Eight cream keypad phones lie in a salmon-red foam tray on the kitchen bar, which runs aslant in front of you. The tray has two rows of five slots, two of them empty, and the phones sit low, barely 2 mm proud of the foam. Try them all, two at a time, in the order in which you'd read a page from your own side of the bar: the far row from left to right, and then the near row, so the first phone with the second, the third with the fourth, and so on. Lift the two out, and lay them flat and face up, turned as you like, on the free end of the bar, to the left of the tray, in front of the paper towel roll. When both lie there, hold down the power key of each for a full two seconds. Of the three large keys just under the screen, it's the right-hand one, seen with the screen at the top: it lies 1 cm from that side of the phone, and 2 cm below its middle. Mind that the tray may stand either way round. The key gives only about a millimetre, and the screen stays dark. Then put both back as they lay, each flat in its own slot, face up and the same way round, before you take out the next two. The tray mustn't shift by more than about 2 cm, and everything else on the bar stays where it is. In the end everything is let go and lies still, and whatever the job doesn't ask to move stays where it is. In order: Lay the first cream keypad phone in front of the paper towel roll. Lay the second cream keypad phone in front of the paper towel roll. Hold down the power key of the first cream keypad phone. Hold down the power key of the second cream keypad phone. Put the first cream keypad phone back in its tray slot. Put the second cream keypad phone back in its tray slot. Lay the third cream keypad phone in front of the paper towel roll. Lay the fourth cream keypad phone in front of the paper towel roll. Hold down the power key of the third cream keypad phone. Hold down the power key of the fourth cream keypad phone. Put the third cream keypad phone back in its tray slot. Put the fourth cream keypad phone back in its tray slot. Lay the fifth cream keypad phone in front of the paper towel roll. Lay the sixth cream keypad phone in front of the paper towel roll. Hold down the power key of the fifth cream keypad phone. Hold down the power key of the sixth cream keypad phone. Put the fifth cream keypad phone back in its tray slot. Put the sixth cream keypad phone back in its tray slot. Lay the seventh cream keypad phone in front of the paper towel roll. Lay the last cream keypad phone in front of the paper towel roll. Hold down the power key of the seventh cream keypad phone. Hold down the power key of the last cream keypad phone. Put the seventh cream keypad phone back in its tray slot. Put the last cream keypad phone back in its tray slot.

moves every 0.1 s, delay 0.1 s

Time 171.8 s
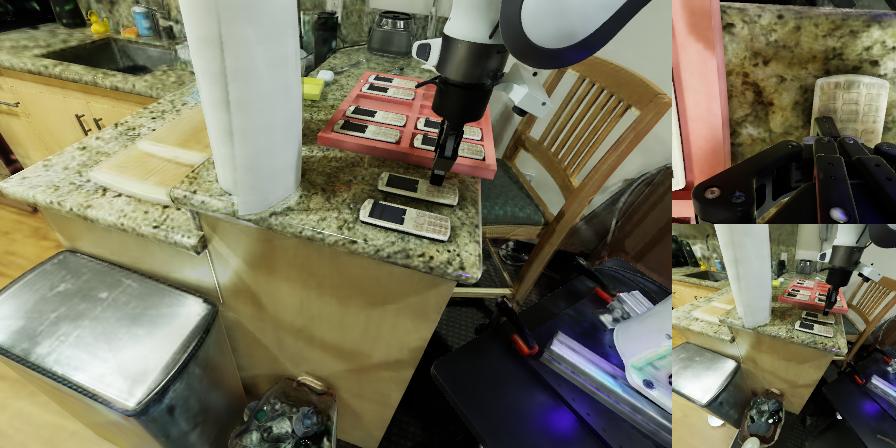C541 R551581367500600500472500404001e637458309

R496508502
R496508502
R496508502
R496508502
R496508502
R496508502
R496508502
R496508502
R496508502
R496508502
R496508502
R496508502
R496508502
R496508502
R496508502
R496508502
R496508502
R498495499
R499481497
R485481479500500499540
R472481460500500499540
R462487445500501499540
R458492438500502499540
R464500447500502499540
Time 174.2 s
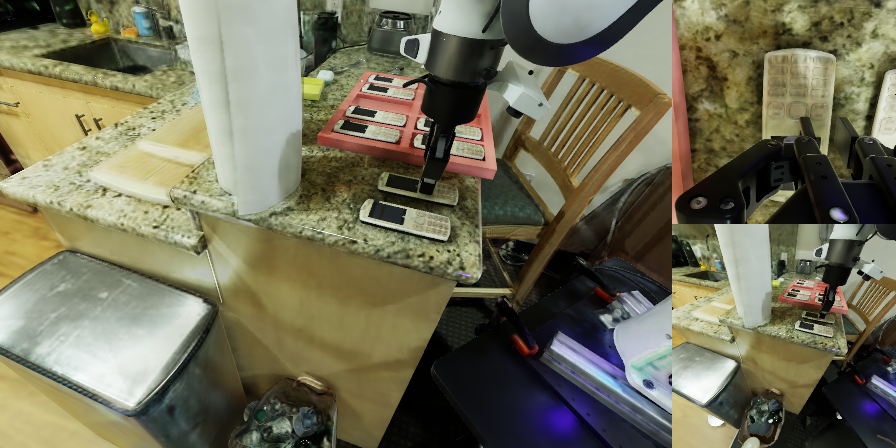C541 R541578354499600501473500404032e636458308

R470508459499503498540
R480513478499503498540
R486516491499503499537
R490513500499503500528
R492510502500503500518
